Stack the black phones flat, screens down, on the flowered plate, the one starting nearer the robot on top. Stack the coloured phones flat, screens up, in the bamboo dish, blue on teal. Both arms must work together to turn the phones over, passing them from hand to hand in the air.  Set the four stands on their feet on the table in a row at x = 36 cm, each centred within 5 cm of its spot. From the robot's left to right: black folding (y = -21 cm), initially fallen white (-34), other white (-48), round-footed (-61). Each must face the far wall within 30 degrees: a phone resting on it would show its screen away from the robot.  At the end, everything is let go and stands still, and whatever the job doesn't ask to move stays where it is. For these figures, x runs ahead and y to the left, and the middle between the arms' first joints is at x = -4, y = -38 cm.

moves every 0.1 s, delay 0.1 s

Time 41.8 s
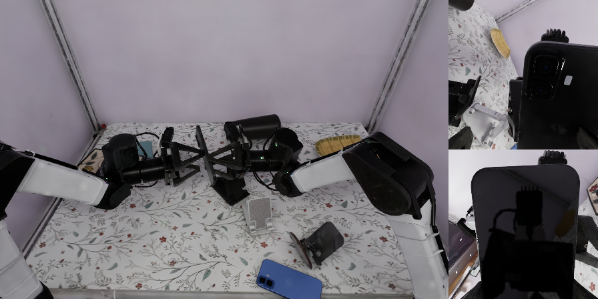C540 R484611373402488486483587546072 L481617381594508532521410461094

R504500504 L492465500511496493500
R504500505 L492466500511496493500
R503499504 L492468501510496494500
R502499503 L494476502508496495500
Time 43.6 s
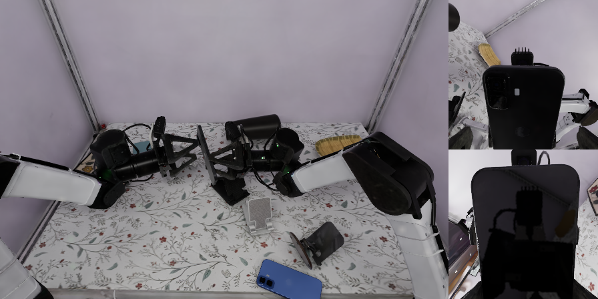C540 R484611373402487486482587547072 L479607381593498536516413453094

L501502500
hold
hold
hold
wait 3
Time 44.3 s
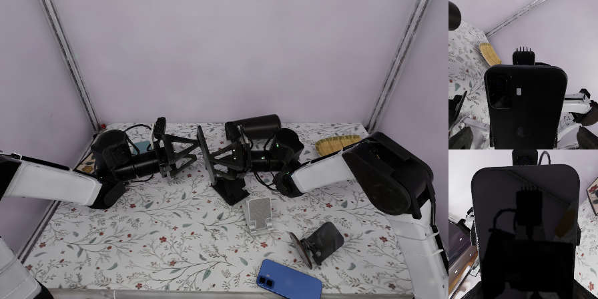C540 R484611373402488486482587546072 L479608381593498536516413454094

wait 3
L501498499503503498500
L502498498505506495500
L507496500505506495500
L509492501505505495500
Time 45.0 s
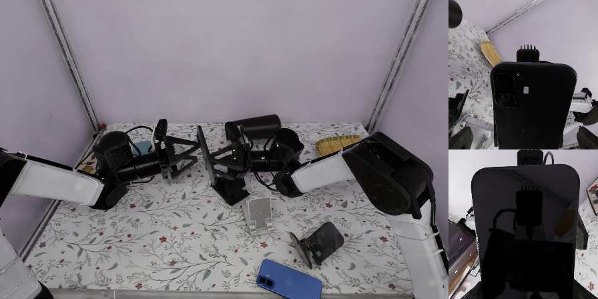C540 R484611373402488486482587546072 L479610381594499535516412454094

L510485500506504496500
L511479501507503495500
L512478503507502495500
L514480502506502496500
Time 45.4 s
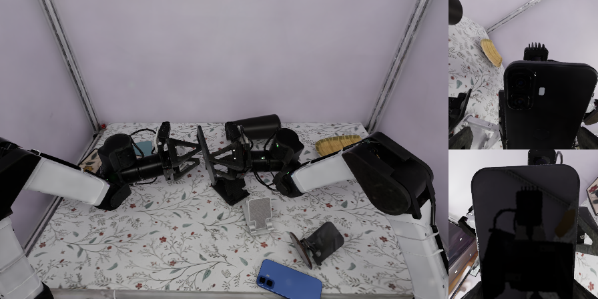C540 R484611373402488486482587546072 L481612383594498533514412454094

L515482502506502497500
L511482501505502497500
L509483501505501497500
R499500498 L507485500504501497500
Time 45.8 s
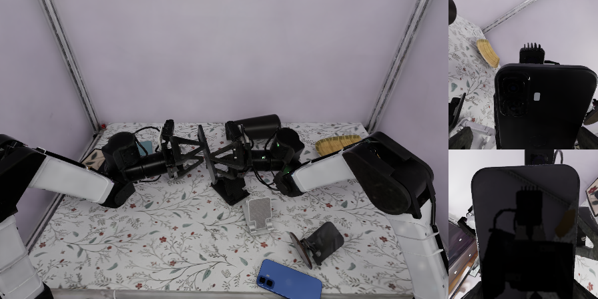C540 R485611374402487487483587547072 L483611383595497532513413453094

L507485500504501497500
L507485499504501497500
L507485499505501497500
L506486499505501497500
R499501498 L505487498504502498500
R499500498 L500492500503500498500
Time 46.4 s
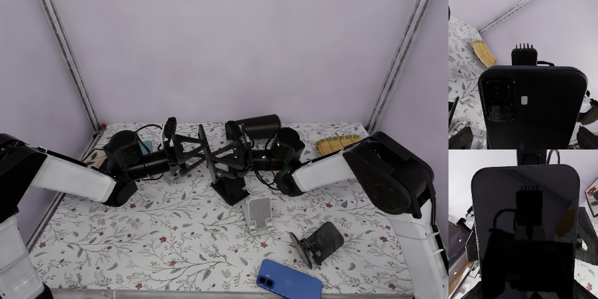C540 R485611375402488487483587546072 L486608382595494530510414450094

R499500498 L497499502
R499500498 L496501502
L497503502
L497504502
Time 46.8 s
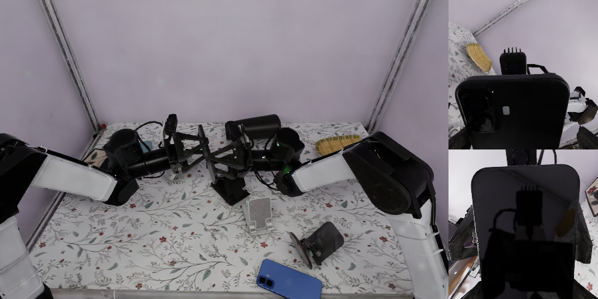C540 R485611374402488487483587546072 L486606382595492530509415448094

L498504500
L499505500
L499505500
L499504500
L499504500
L499504500
L499504500
L499504500
L499504500
L499502500
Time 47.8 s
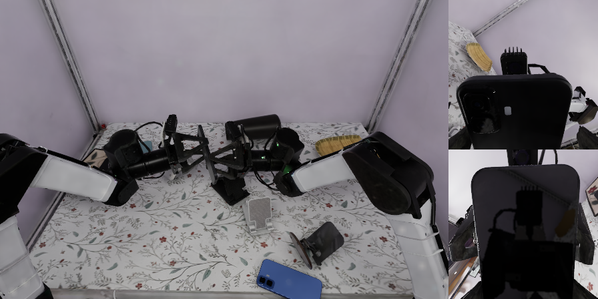C540 R485611374402488487483587546072 L485607382595492530509414449094

hold
hold
hold
hold
L500500500500500501460
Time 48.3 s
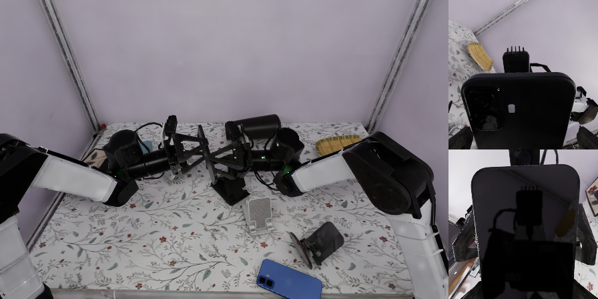C540 R485611374402488487483587546072 L485607382595493530510414449094

L500500500500500501460
L500500500500500500460
L500498499500501500460
L500498499500501500460
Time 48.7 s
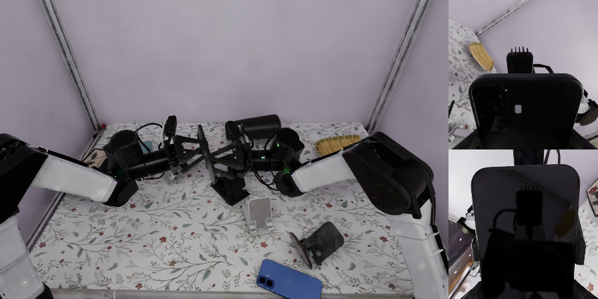C540 R485611374402487486482587547072 L485608383595493531510414450072

L500498499500501500460
R501501501499500500523 L500498499
R500501501499500500523
R500501501499500500522
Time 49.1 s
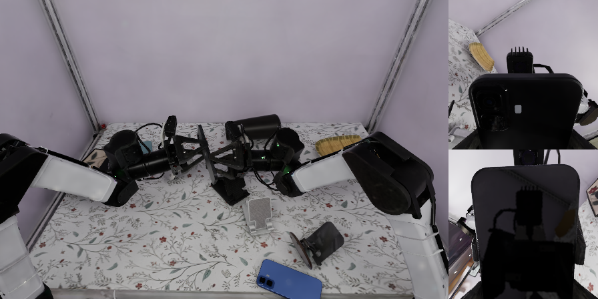C540 R485611374402487486482586547092 L485609383595494531511413451072

L501495499
R500502501 L501493498503501499490
R500502501 L501493498503501499490
R500502500 L501493498503501499490
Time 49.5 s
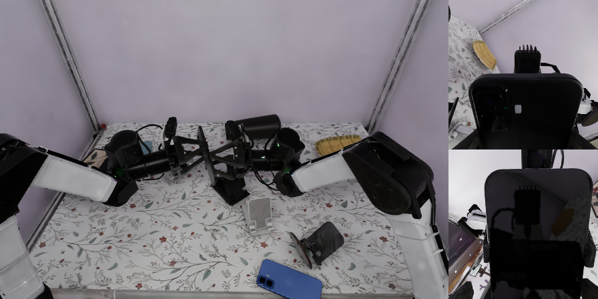C540 R485611374402487486482586547093 L485609383595495531512413452072

R509504501 L491493498502501500490
R518505503 L481492497502500502490
R521506503502503496500 L467495500499500509490
R524508503505505492500 L457497502498500515490
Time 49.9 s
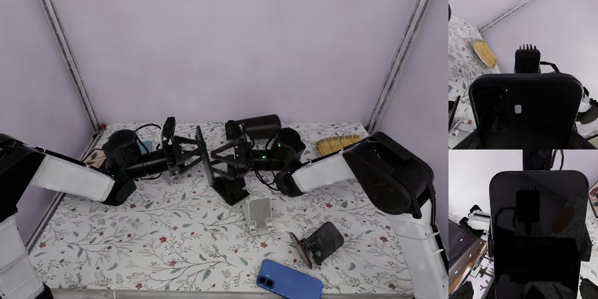C540 R487612375402487488483587546093 L481609383595497532513413453072

R519504499507505490500 L462500502497501516490
R516495497511506489500 L464509503495503519490
R514494497513507488500 L467516506493504521490
R513501499511508487500 L471515506493505520490
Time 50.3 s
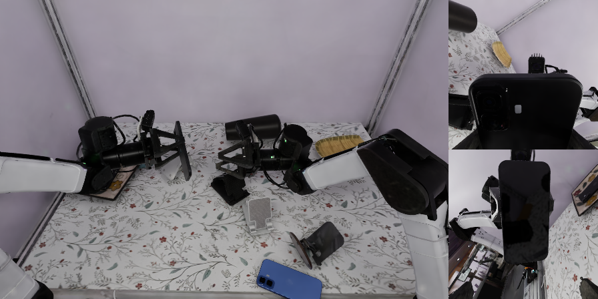C540 R491612376400495493492585551093 L468608386593510534526414455072

R514508502511510485500 L466514506494504520490
R515513504510511483500 L464514504494505521490
R515514503509510484500 L468512501494506519490
R515512503510510484500 L467513502493506519490
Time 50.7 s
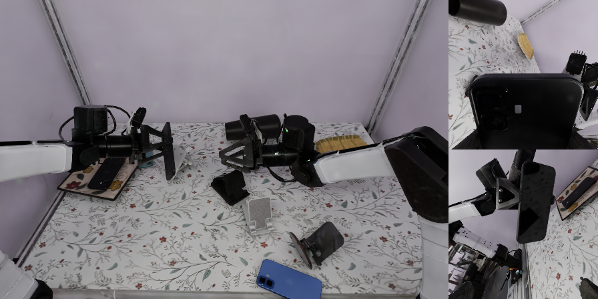C540 R493611377400508503508579561093 L455612392588532535544420460072

R516511504511510484500 L466520502491506520490
R515511503509509485500 L470525501489506518490
R515510503510509484500 L466529503488505519490
R515508502511510484500 L464529503488504521490
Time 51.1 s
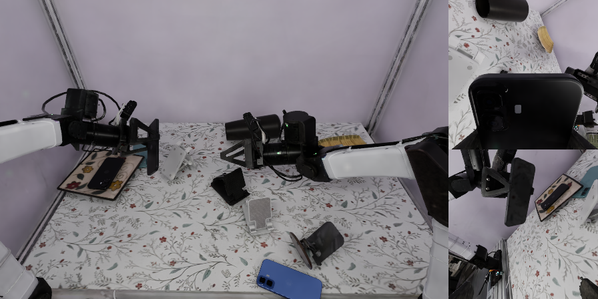C540 R496613379403518513522572566093 L446613396583545532555426462072

R513506501510508486500 L467524503489504519490
R513504502512509486500 L465524504489504520490
R511504502512508485500 L463525503488504521490
R509504500511507486500 L467523502489504519490
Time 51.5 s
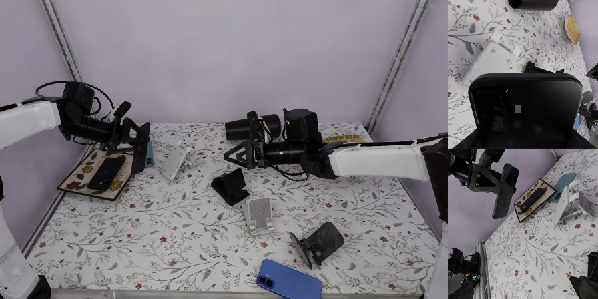C540 R500616383409531528541561568093 L435619402572563528569436467072

R508504500511507485500 L464525502488503520490
R507501501513508486500 L462526501487503520490
R507498502512507487500 L466523501488503518490
R506497502513508487500 L464524503488502519490
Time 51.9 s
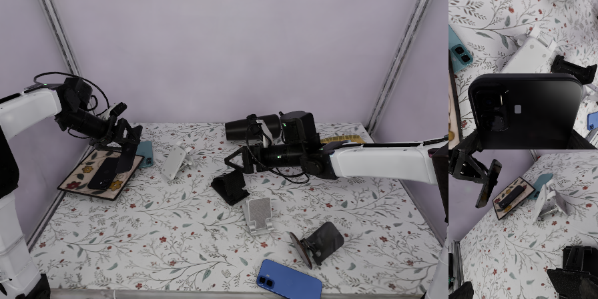C540 R502619384416540537553550568093 L425624406561575525579447469072

R506497503514508486500 L463526501487502520490
R505496502513508488500 L467523501488502518490
R504496502514508487500 L465525502487502519490
R505496503514509487500 L462527501486502520490
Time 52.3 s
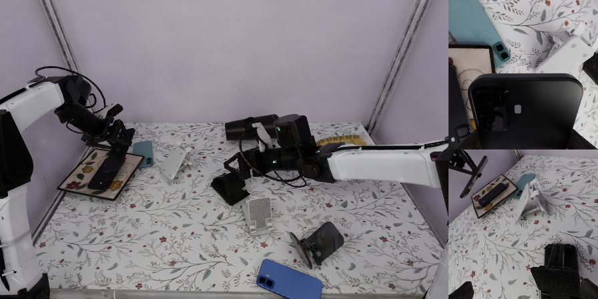C540 R503623386426547548566535567093 L414630412545587520588461472072

R505496502513508488500 L465524500487502519490
R505497502514508487500 L464528499487502520490
R505499501514509486500 L463530497485501521490
R505500501513508487500 L467527496486501519490
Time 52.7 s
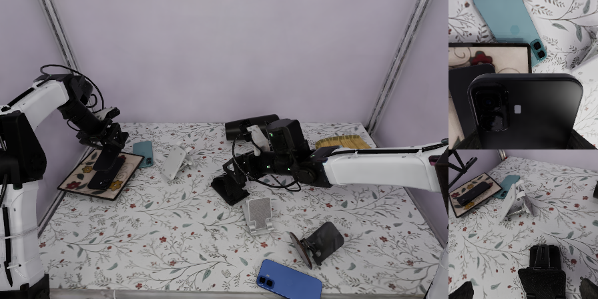C540 R503624387437549560575519564093 L404636418528595516594476474072

R504503500510506490500 L467532497486501520490
R505507500507504492500 L469535493485501520490
R505509501505503494500 L472533492486501519490
R503513499504502495500 L480532490487501515490
